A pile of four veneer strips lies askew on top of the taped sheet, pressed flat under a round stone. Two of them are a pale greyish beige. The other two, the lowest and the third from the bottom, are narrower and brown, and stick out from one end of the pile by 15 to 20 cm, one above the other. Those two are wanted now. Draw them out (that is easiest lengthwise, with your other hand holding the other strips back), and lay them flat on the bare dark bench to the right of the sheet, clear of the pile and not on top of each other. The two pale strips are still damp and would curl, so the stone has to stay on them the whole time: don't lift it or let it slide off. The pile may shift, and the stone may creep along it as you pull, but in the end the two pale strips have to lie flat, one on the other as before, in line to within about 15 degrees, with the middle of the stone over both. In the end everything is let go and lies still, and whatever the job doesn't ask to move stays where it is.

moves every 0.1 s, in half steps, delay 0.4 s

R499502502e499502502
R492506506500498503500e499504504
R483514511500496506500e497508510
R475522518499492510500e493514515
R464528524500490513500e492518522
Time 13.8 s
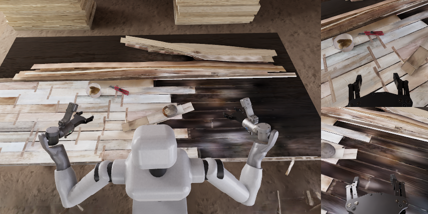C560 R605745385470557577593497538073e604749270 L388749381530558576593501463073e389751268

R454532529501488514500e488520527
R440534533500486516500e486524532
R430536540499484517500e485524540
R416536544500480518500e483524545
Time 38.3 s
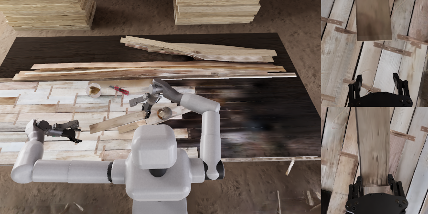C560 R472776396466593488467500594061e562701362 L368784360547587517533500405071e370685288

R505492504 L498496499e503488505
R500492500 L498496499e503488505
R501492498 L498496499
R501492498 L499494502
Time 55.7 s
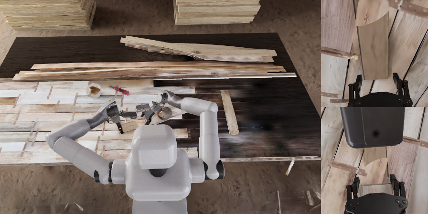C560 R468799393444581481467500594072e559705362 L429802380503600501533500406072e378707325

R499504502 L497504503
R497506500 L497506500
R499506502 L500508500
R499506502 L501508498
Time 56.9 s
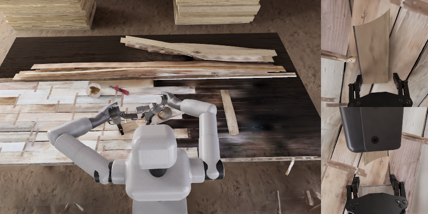C560 R468803393444581481467500594072e559709362 L429806380501600500533500406072e380705329

R500500500500500500500
hold
hold
hold
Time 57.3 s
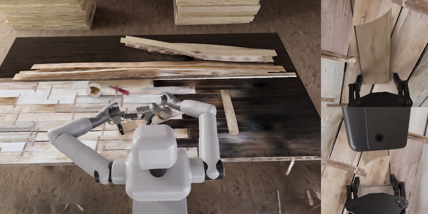C560 R469804393445581481466500594072e559710362 L429806380501600500533500406072e380705329

hold
R500498503500502500483 L501500498500500500490
R500496506499502502483 L501500498500500503490
R500500506499502502489 L503500497499500502466
R500504503 L501500498500500500471
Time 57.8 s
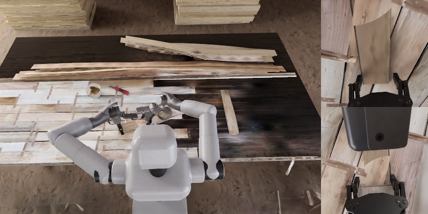C560 R469804393445581481466500594072e559711361 L429806380501600500533500406072e380705329

R500506500 L500502497500500500482
R498506499 L500502497500500500482e502490504
R500506497 L500502497500500500482e503490505
R500506497
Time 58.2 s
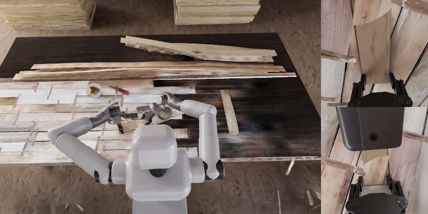C560 R469804394445581481467500594055e559711361 L429805380500600500533500406053e381704329

R500506497
R500506497
R500506497
R500506497
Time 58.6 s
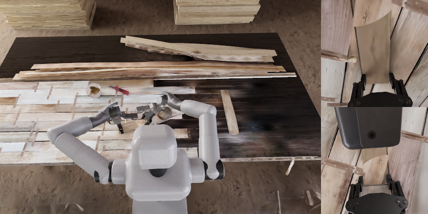C560 R469804394444581481467500594055e559711361 L429805380501600501533501406053e381703329

R500506497
R501506498502502491500 L488500492
R501506498506502484500 L477498491
R501506498507500482500 L468498486
R504506498506498484500 L469500487
R507506501506500484500 L471498488
R510506503507502482500 L465500489
R513508506507502482500 L461500488e491486482
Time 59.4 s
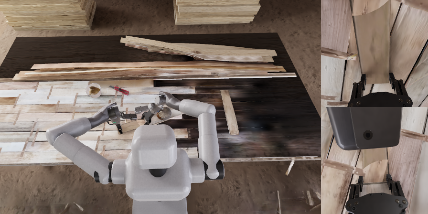C560 R468804394450585483467500595055e557709362 L427805379501600501532501405053e380703328

R513508506506500481500 L459502486e491486482
R515508507506500484500e487502500 L462500489
R514506509503502490500e501510498 L461500491
R509506505 L461502491
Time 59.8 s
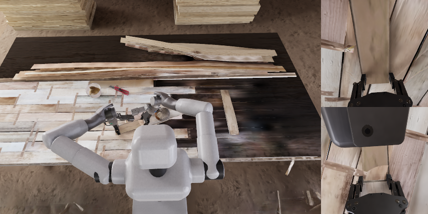C560 R467804393457589486467499594055e553706362 L424805378502600501532500405053e377702324

R510506506 L458502488
R512506508 L458500488
R514506509 L458500488
R515506507 L458502488
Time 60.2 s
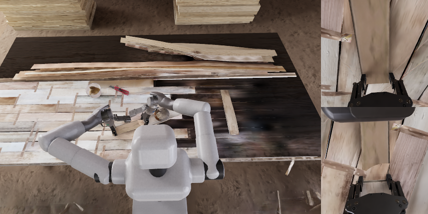C560 R468804393465593488466500594055e550706362 L418805376502600501532500405053e375700320

R515506507 L458502488
R512506508e511514499 L461502488
R512506508e511516499 L471502491
R509506505 L469502490e492514478
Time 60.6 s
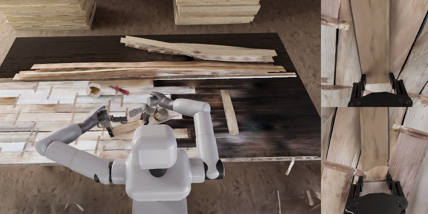C560 R467804393465593488466500594055e550706362 L413805374502600501531500405053e374699316

R510506506 L462502489e491516474
R512506508 L461504488
R512506508 L462502489
R512506508 L459500489
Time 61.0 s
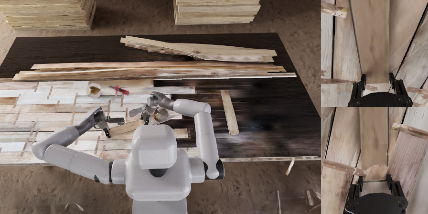C560 R468804393465593488466500594055e551708362 L407805372502600501531500405053e372700311

R512506508 L456502487
R512506508 L458502488
R513506506e511512499 L458502488
R513506506e511514499 L467502493
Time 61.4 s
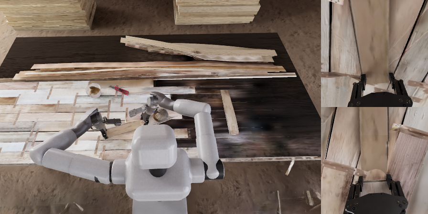C560 R468804393465593488466500594055e551708362 L402805370502600501531500405053e370702306

R510504506 L467502493
R510504506 L459502489
R510506506 L455504488
R510506506 L455502488
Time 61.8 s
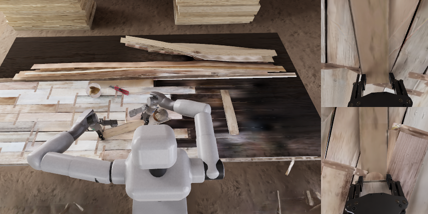C560 R468804393466593488466500594055e552709362 L397805368502600501531500405053e369702302

R510506506 L455502488
R510506506 L458502488
R510506506 L458502488
R509504505e510512498 L457502489
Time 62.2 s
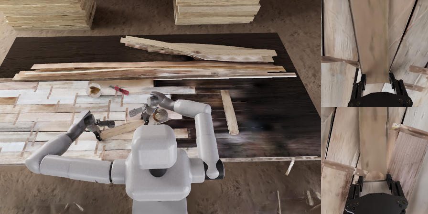C560 R468804393465593488466500594055e552709362 L392805366502600501531500405053e369703298

R509504505e510514498 L467500493
R507504504 L467500493
R507504504 L462500492
R507504504 L459500489
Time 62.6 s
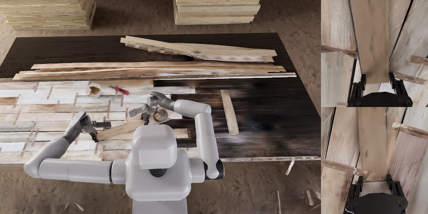C560 R468804393466593488466500594055e552710362 L387805364502600501531500405053e368704294

R509506502 L458500488
R507504504 L459500489
R506504502 L461500491
R506504502 L464498493
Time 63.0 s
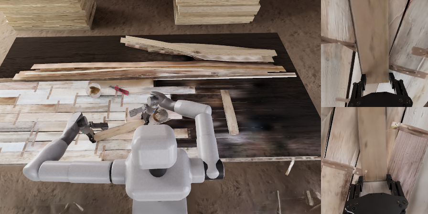C560 R468804393466593488467500594055e553711362 L383805363502600501531500405053e368705292

R506504502 L464498493
R506504502 L468498494
R506504502 L484496500
R500502500500500500517e504510498 L492494504
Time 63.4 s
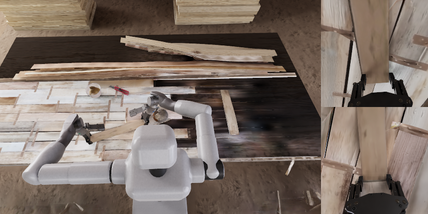C560 R468804393466593488467500594055e553711362 L377805361502600501532500405053e368706288

R496498499500500500517e501512498 L493490505
R491496492498502499511 L493490502
R487492494 L495490503
R485492493 L496492505
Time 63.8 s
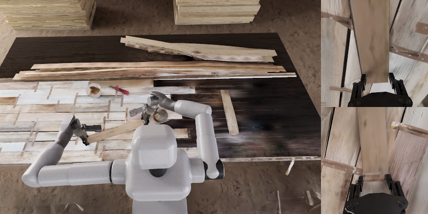C560 R468804393466593488467500594055e553711362 L372805359500600500533500405053e368706286

R482492493 L498492506
R482494493 L498492506
R482494493 L498494506
R482494493 L499494504
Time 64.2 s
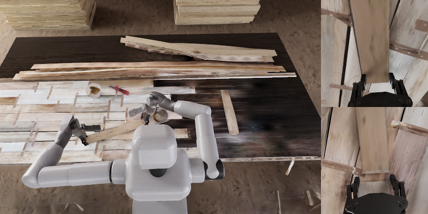C560 R468805393467594489468500595071e553713361 L371804359500600500533500406053e368707285

R482494493 L499494504
R482494493 L499494504
R482496493 L499494504
R482496493e497514497 L499496502
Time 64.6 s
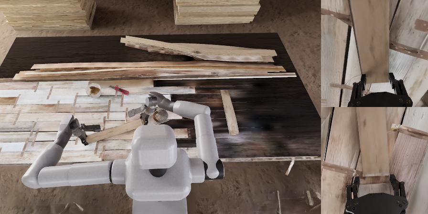C560 R467805393467594489468500595071e552713361 L371804359500600500533500405053e368707285

R482496493e497514497
R479494490 L500496500
R482494493 L500496500
R484494491
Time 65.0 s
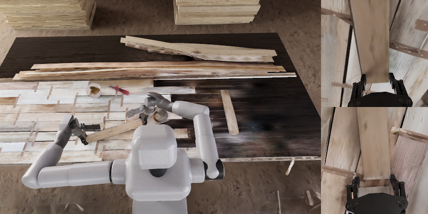C560 R465804393468594489468500595071e551713361 L371803359500600500533500406053e368707285

R487496494
R488496495
R491496495
R491494495
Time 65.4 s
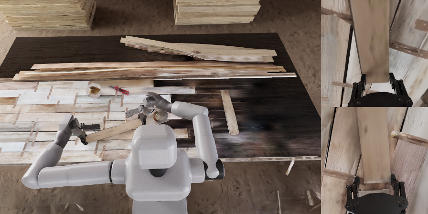C560 R463804392467594489468500595071e550715361 L371803359500600501533500406053e368707285

R491494495
R492496494
R495498496
hold
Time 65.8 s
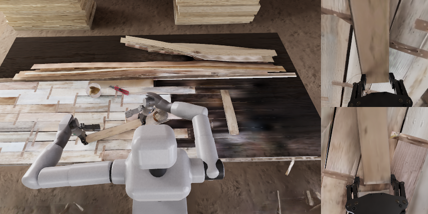C560 R463804392467594489468500595071e549715361 L370803359500600501533500406053e368707285

hold
hold
hold
R500500500500500500463
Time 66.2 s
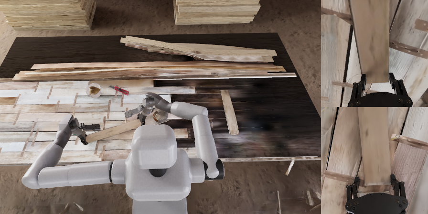C560 R462804391467594488467500595071e549715361 L370803359500600501533500406053e368707284

R500500500500500500463
R500500500500500500476
R498500499500500500482
R498500499500500500482
R498500499500500500482
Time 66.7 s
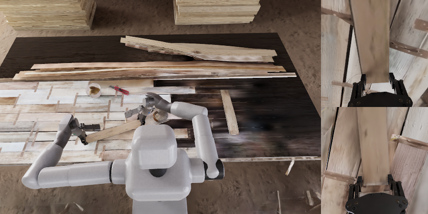C560 R462804391467594489467500595059e549715361 L371803359500600500533500406053e368707284

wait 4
L500500500500500500520
L500500500500500500520
L498500499500500500515
hold
hold
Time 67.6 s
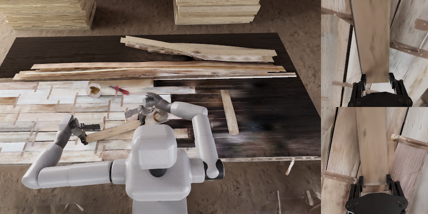C560 R462804391467594489468500595053e549715361 L370803359500600500533500406053e368707284

hold
hold
R520458507 L478466492
R537416513 L456432484
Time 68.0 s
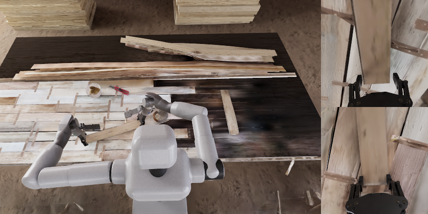C560 R461804391466594489467500595053e550714361 L370803359500600501533501406071e368707284

R539388525 L461420493
R536384520 L476424498
R524420515 L488454498
R509458511 L494480492e499472502
R506480502 L498494493
R505480504 L500496494
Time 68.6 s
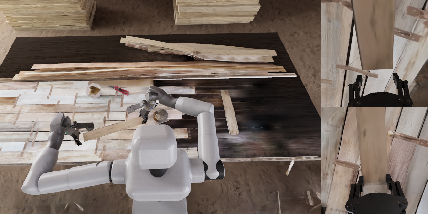C560 R468788392467593487467501594053e556706362 L364790357500600501533501406071e368708278

R505480504 L500496497
R505482504 L501496496
R505484504 L501496496
R505486504 L501496496
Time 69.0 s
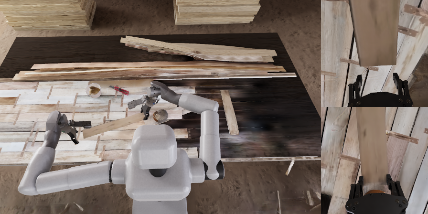C560 R470779394467593488467500594053e560700362 L362785357500600501533501406071e368704278

R503486503e501478498 L503498497
R503488503e501478498 L503498497
R506492505 L501498498
R503492503 L500498497
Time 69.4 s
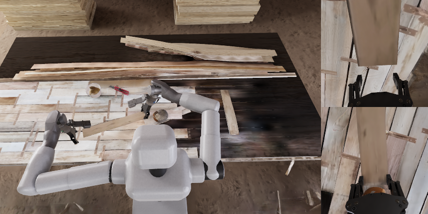C560 R471776394467593488467500594053e560698362 L362784357500600501533501406071e369702278

R503492503 L501498496
R505492504 L501498496
R505490504
R505490504 L503498497
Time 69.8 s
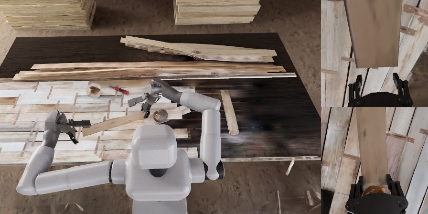C560 R471774394466593488467500595053e561696362 L362783357500600501533501406071e369702278

R503490503
R503490503 L500498497
R503490503e500480497
R503490503e500478497 L500498497
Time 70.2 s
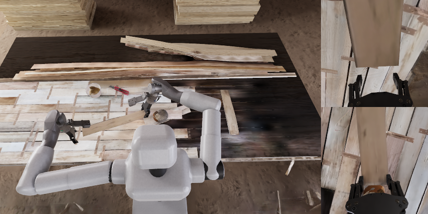C560 R472772394466593488467500594053e561695361 L362782357500600501533501406071e369701278

R505496504
L501502496
L501502496
hold
